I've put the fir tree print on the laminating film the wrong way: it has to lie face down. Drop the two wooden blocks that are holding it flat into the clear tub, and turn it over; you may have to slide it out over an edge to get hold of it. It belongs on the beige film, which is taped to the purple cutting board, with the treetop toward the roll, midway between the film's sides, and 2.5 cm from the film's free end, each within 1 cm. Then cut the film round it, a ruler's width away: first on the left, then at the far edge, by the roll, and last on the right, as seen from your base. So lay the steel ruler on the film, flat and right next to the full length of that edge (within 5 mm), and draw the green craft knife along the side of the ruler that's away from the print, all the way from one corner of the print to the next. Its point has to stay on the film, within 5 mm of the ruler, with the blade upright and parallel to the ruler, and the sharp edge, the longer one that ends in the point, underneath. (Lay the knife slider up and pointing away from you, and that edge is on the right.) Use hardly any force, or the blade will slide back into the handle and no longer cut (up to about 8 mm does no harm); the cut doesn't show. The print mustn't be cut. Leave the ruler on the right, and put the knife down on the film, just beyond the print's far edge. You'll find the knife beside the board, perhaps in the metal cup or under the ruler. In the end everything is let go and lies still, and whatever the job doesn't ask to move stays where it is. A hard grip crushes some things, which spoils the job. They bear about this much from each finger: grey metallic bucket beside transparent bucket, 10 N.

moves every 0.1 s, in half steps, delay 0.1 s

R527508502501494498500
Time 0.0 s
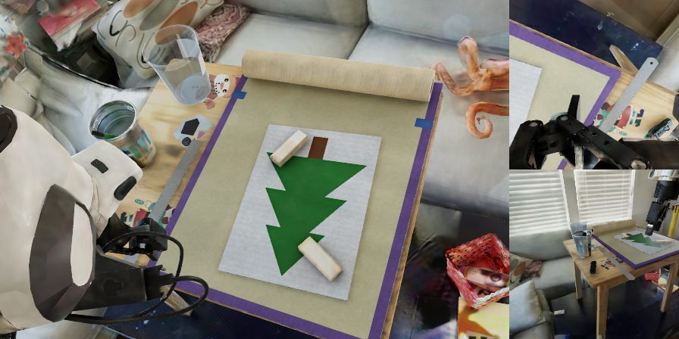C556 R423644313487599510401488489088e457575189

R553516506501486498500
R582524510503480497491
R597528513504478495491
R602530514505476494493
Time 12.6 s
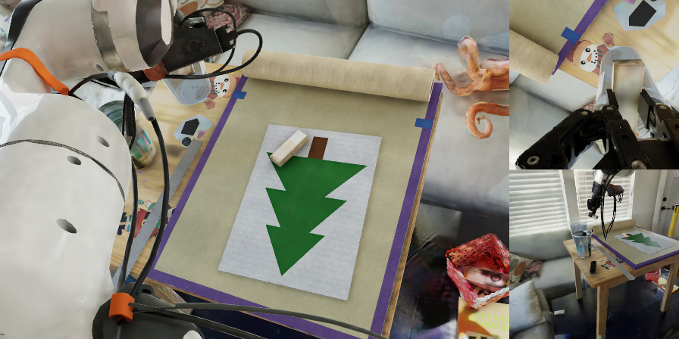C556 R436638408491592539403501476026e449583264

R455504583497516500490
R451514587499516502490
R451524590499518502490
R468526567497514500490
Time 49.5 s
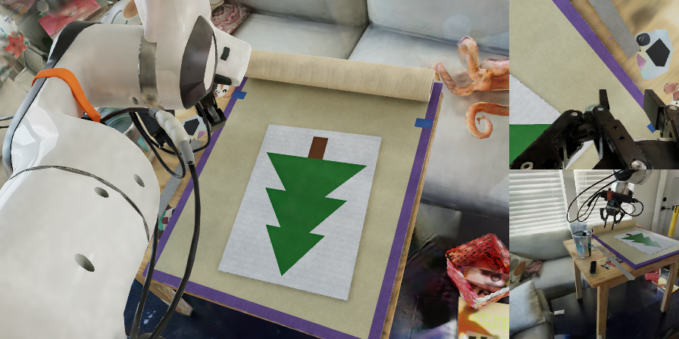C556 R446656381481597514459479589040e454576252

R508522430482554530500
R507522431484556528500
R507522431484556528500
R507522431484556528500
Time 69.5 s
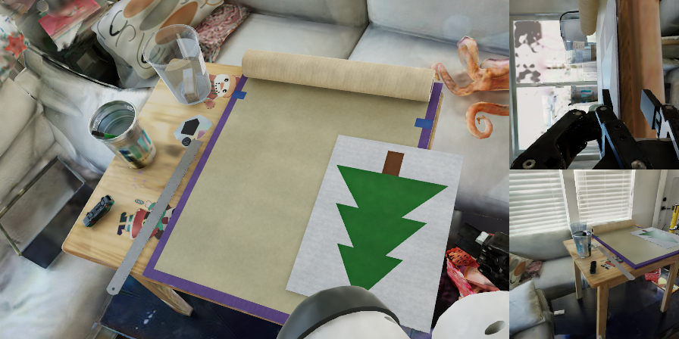C556 R544678329431502572500600498034e505599259

R506498505504510501500
R505494507504508501500
R505494507504508498500
R505494507504508498500
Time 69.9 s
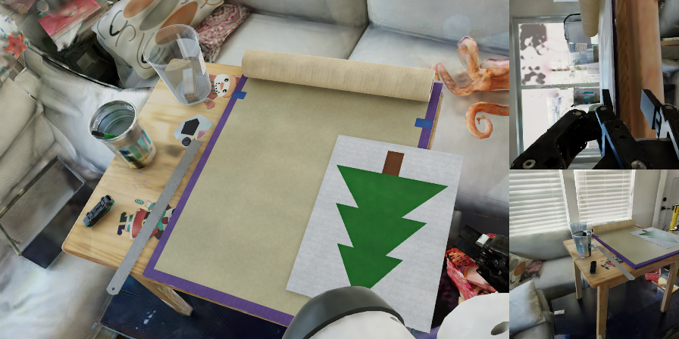C556 R544678329431500573499600498034e506599259

R503496505503506500500
R502496504
hold
hold
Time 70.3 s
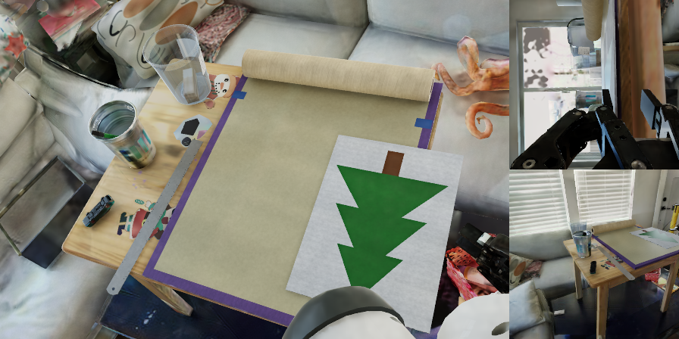C556 R545678329433499574499600500034e506599259

hold
hold
hold
hold
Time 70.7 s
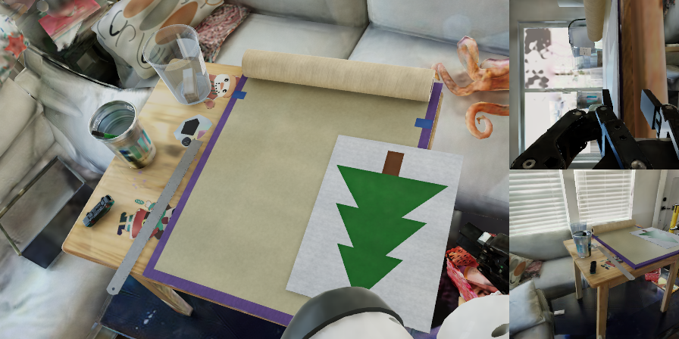C556 R545677329433499574499600501034e505599259

R499504502
R499504502
R500504500
hold
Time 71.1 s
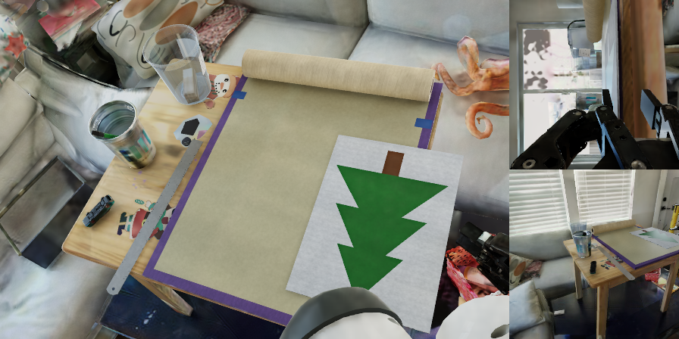C556 R545677329434499575499600500034e505598258

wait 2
R490500502
R482500506
R470500511
R465498512
R467496511
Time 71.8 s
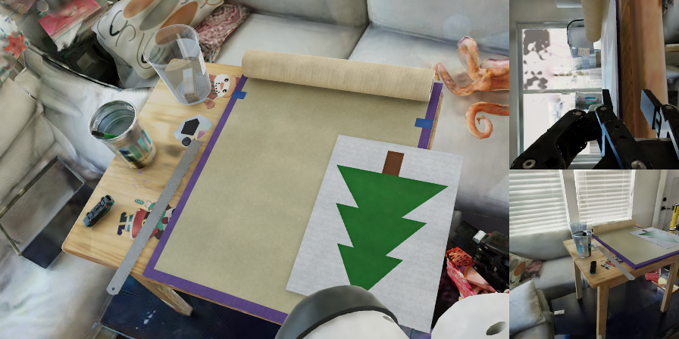C556 R542678331433500574499600499034e504598259

R472496508
R476496506
R479496503
R485498502
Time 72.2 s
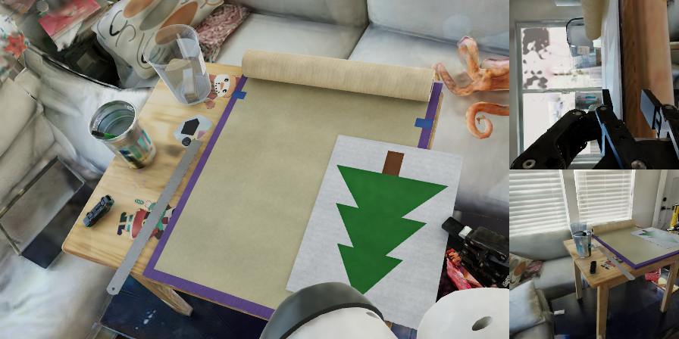C556 R538677332433500574498600499034e502596259

R485498502
R483498504
R486498504
R486498504
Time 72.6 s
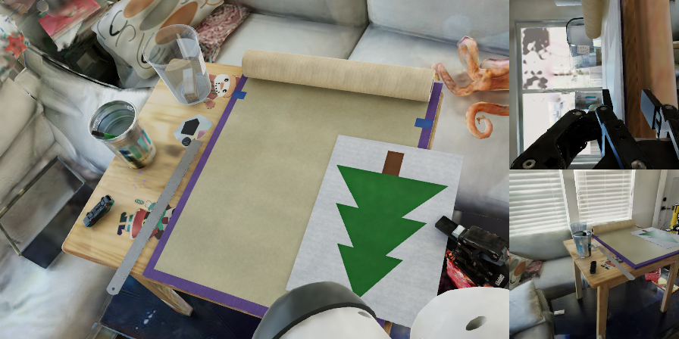C556 R536677333433500574498600499034e501595259

R493498502
R496498502
hold
hold
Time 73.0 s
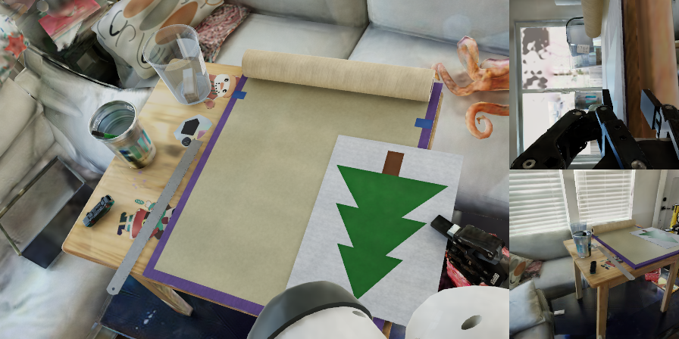C556 R535677333433500574498600499034e500594258

hold
R500498500503502497465
R500498500501500498465
R500498500501500498469
R500498500500500500478
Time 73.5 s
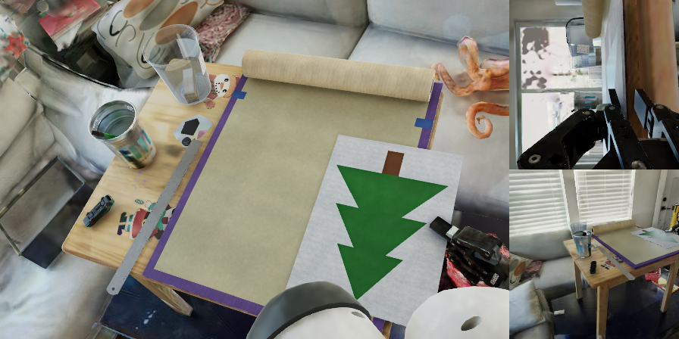C556 R535677333433500575499600500013e500594258

R500500500500500500487
hold
hold
hold
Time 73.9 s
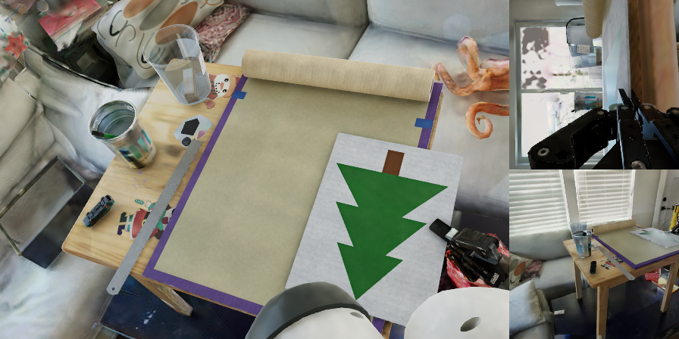C556 R535677333433500575500600500003e498592257

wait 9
R497480500496500489497
R496460502491500479497
R492428501488500465497
R484398500484500454497
R477378499481500449497
R470372498479500448497
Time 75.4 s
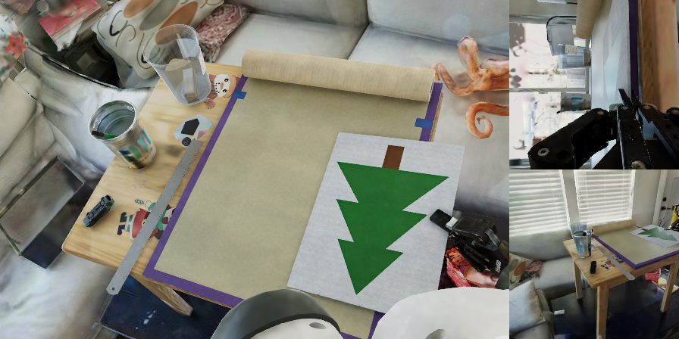C556 R535668335435518574520598493003e490584251

R460374500481500449497
R455380503481498449497
R451394511484492452497
R448404521484488454497
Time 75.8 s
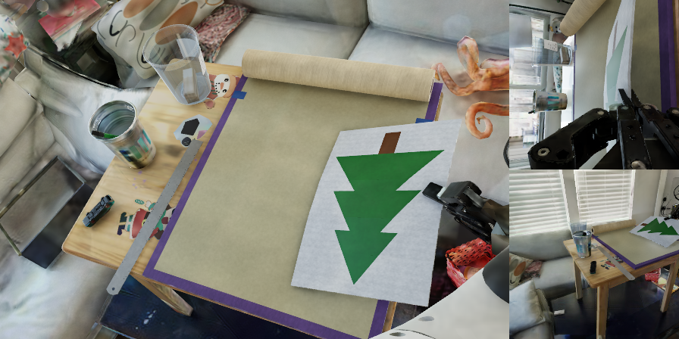C556 R530651338442543569546587485003e476573236

R447422533487478460497
R449438546489470464497
R456452557489462467497
R463462564489458467497
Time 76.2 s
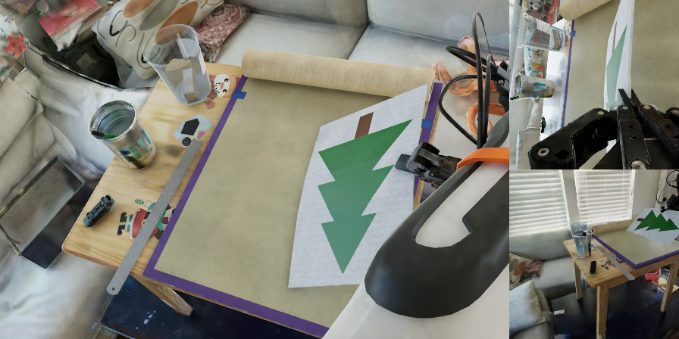C556 R520640344443556560565576490003e470571228

R462468565491454468497
R458472564492452472497
R454476558495448472497
R454478553495446472497
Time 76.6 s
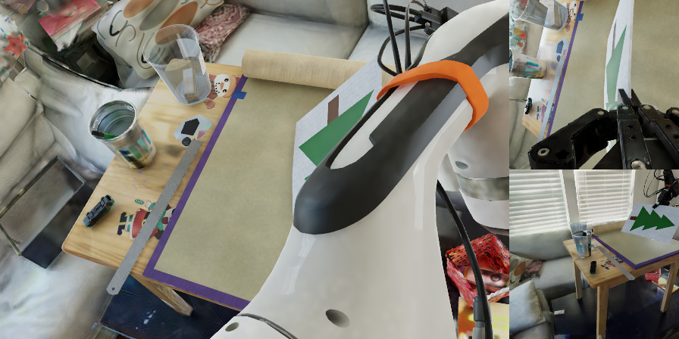C556 R513635352442565549575566502003e470571233

R451480545497446473497
R448480542500446473497
R446480535501444474497
R444482531503444476497
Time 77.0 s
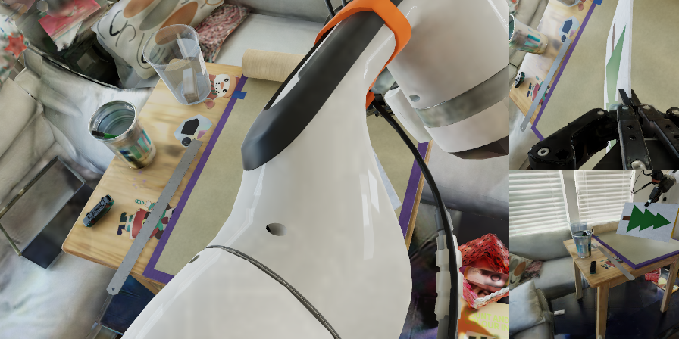C556 R501631360440573534580554526003e470573241

R443482522503444476497
R443484520504444477497
R443486511506444478497
R442486508506444478497
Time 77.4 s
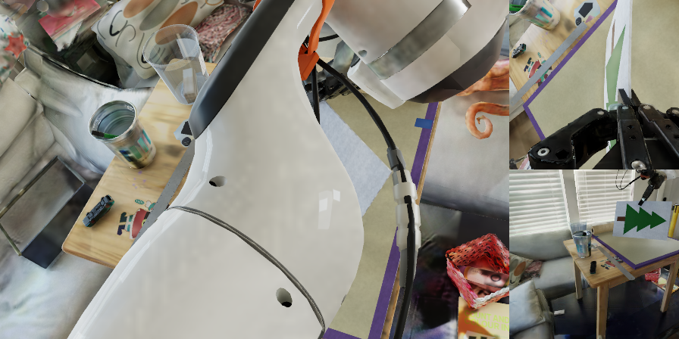C556 R490628364442578522576543549003e469574246

R445488500507444480497
R446488495509446481497
R448490489510446482497
R449490485510444482497
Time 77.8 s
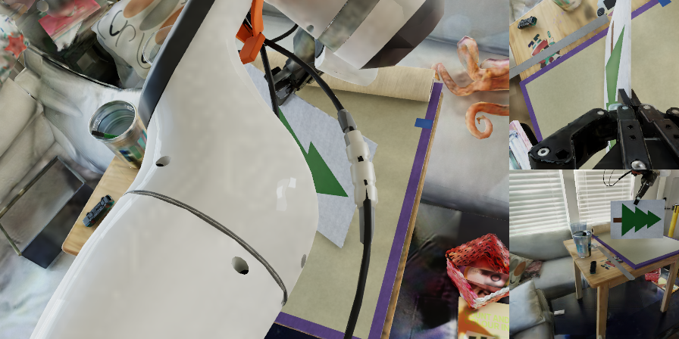C556 R480626365445582513564531571003e467575248

R452490476512444484497
R453488472513444485497
R456488465513446488497
R459488459513446488497
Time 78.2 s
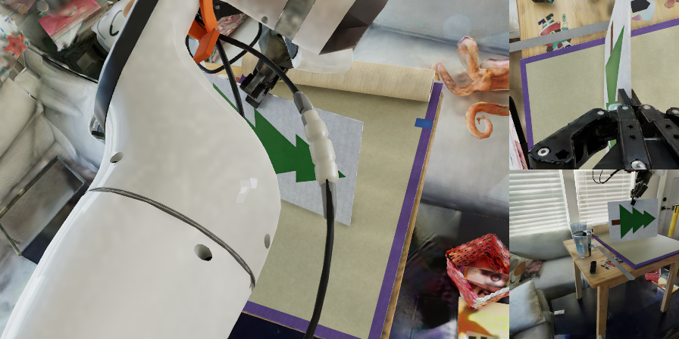C556 R471625364449586506544520588003e465574247

R463490454514446491497
R464492450515444492497
R469496447514444493497
R473498442515444495497
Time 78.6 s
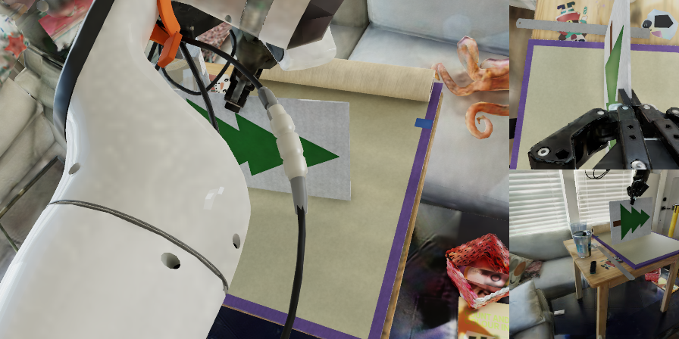C556 R464624361451587502519509598003e463573245

R479500442514444496497
R483500440515446498497
R489502440514446499497
R492502440516446500497
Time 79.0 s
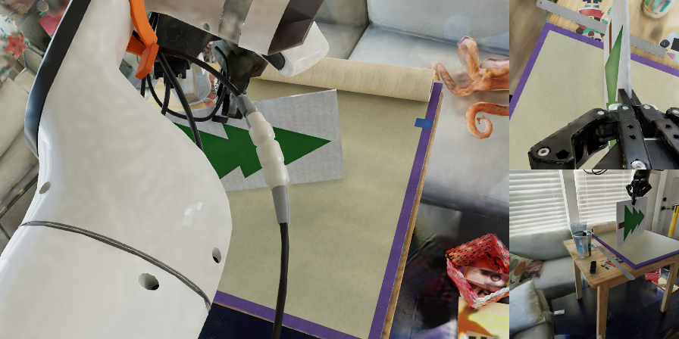C556 R460623355452588498493498600003e462572242

R499504441514444502497
R502504443516444503497
R508506446516446503497
R513506448516446506497
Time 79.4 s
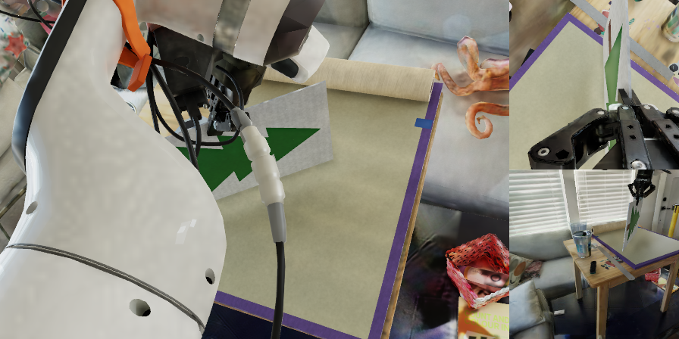C556 R459624351452587495470488595003e462572239

R521508449515446507497
R526508451513446509497
R531508458514446512497
R534508464514446512497
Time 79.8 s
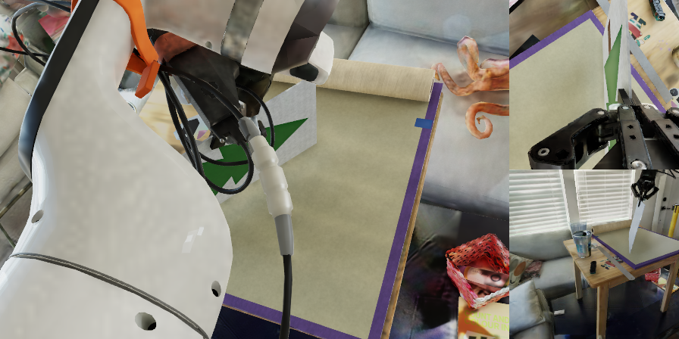C556 R460625346450586491446477581003e462571238

R538512472512448516497
R541514480511448518497
R543518490511448520497
R545518500512448523497
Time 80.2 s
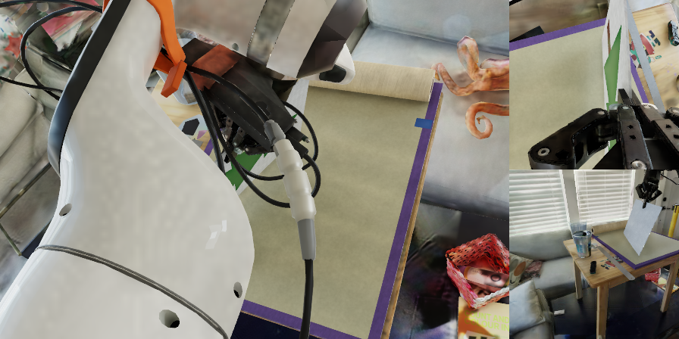C556 R465628341447584485428465560003e464572240

R547520507510450528497
R550522512511452530497
R553526512509462532497
R550526509509470529497
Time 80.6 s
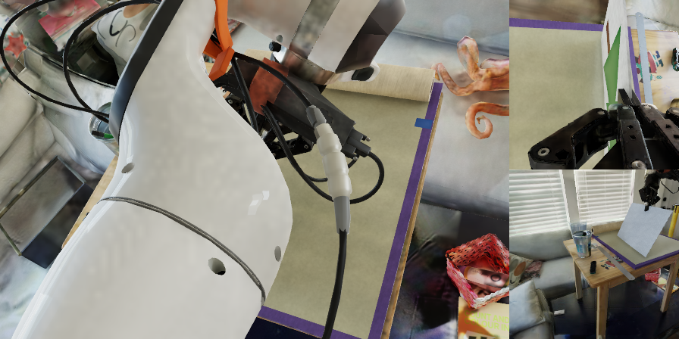C556 R470632341442579479421454541003e466574247

R546522505508478528497
R533508502504484520497
R527504500503490518497
R520504499501494514497
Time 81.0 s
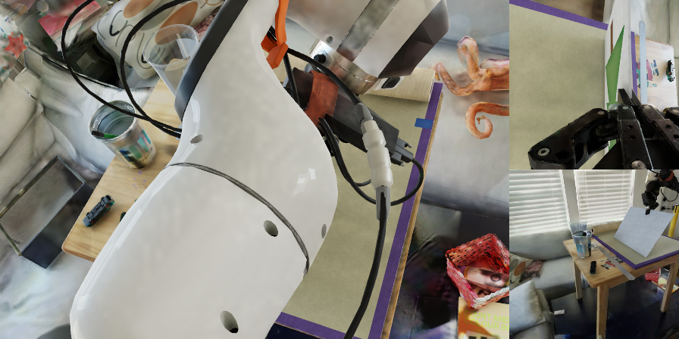C556 R476637341435573477424442530003e470578253

R520506499501494514497
R520506496499496513497
R517504496499496510497
R513506498498498509497
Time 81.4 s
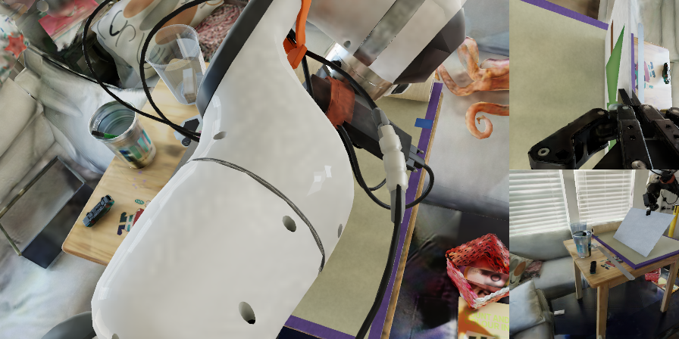C556 R478638341432570477427438528003e471578254

R510508498498498506497
R508510499498498506497
R507512498496498505497
R507510498496498505497
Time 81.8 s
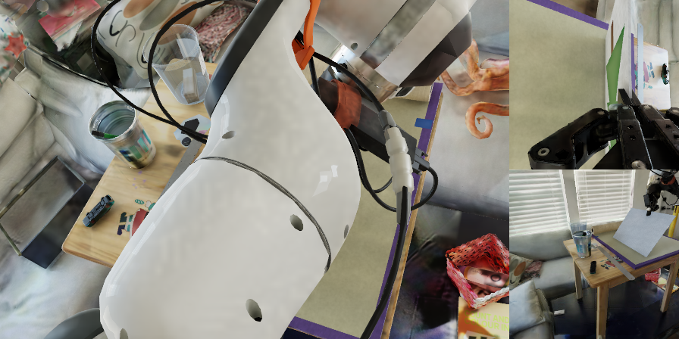C556 R479639341432570477427437527003e471579255

R504510498
R504508498
R504508498
R504508498
R504508498
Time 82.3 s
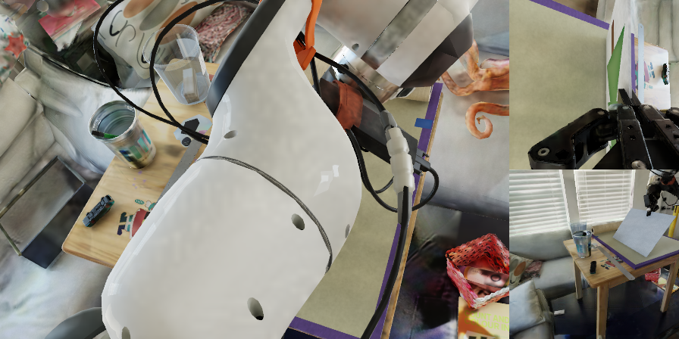C556 R479639341432569477427437527003e471579255

R504506498
R504502498
R503496500
R504492501
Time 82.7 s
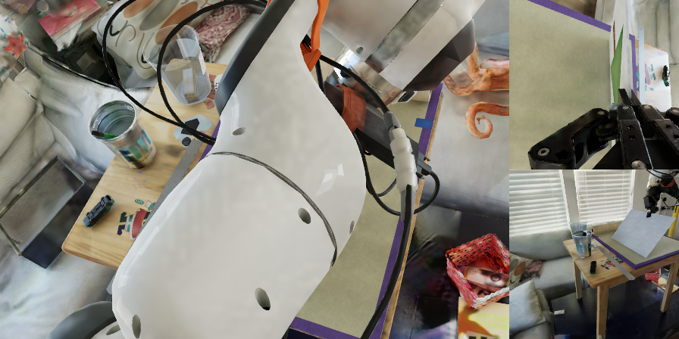C556 R479641341430568476428436528003e472580256

R502492501
R502492501
R502494501
R503494500
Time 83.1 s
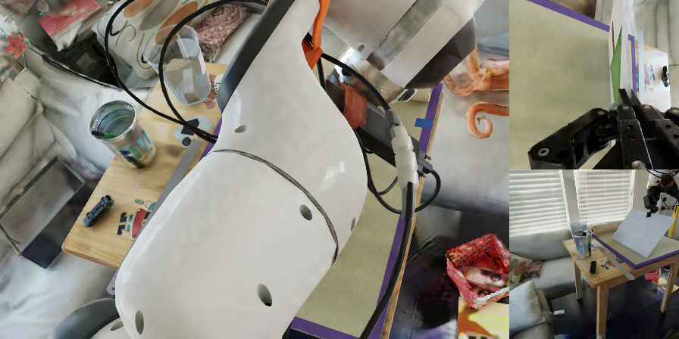C556 R479641341431568475428436527003e472580257

R501496498
hold
hold
hold
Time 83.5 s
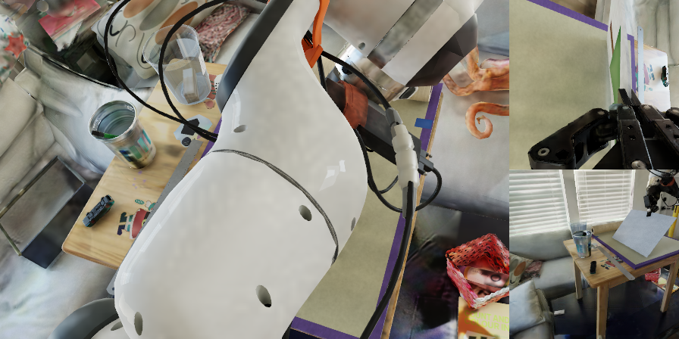C556 R480640341431568475428436527003e472580257

hold
R498500499500502500540
R498500499500502500540
R498500499500502500538
R498500499500502500529
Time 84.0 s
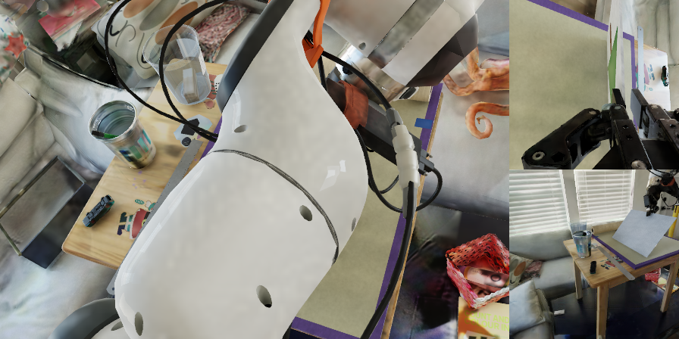C556 R480640341431568476428436527018e472580257

R498500499500500500521
R498500499500500500512
hold
hold
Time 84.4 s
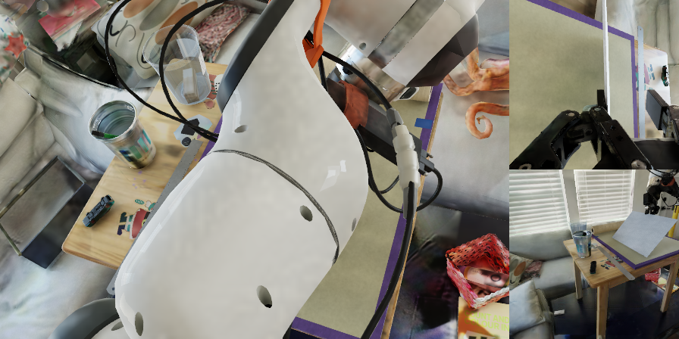C556 R480640341431568476428436527043e472580257

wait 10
R507512495
R517522493
R532540488
R544554486
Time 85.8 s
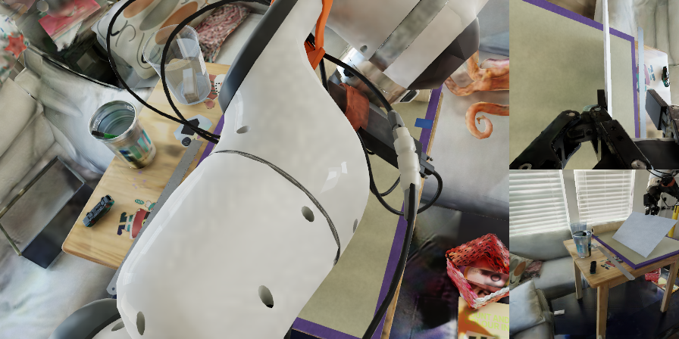C556 R480641340430567475429436529043e473580257

R556572485
R563584486
R560594489504496495500
R559598490504496495500
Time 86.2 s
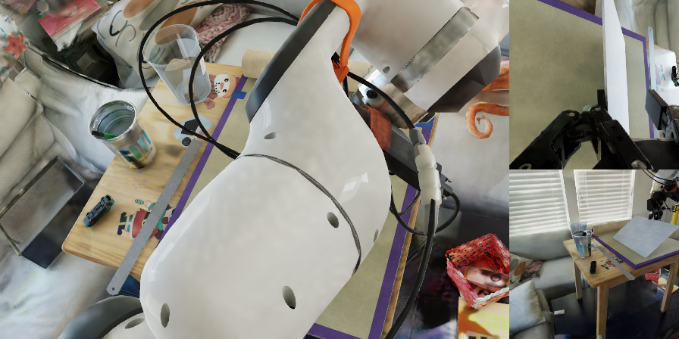C556 R487650337429566476430435530043e474581257

R552596492504496495500
R548594494502496494500
R537568497502494494500
R531558498502494494500
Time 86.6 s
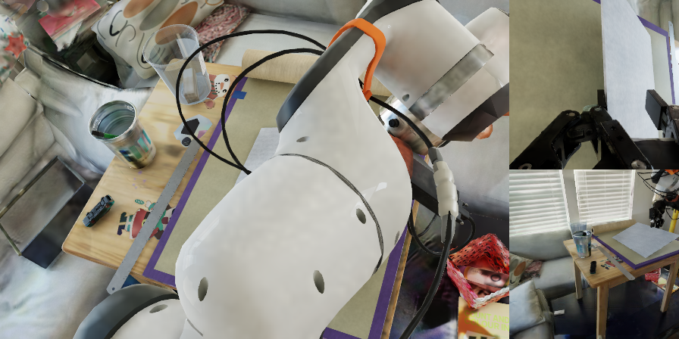C556 R491660335428566476430435530043e476582259

R530554499505494494500
R537548497505494494500
R542542494504494495500
R546532493502496494500
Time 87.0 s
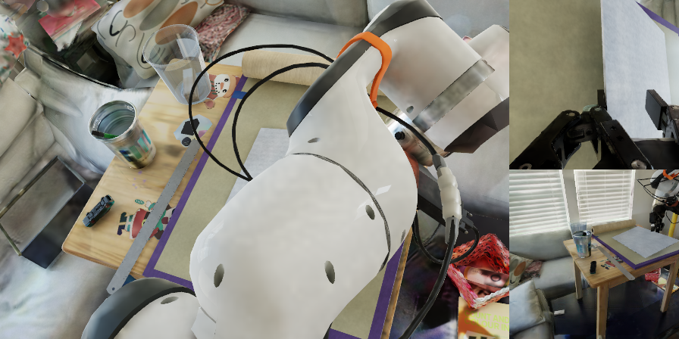C556 R493666334428566476430435530043e477583261

R546524493502496494500
R544518496502494494500
R540514497502494494500
R538514499502494494500
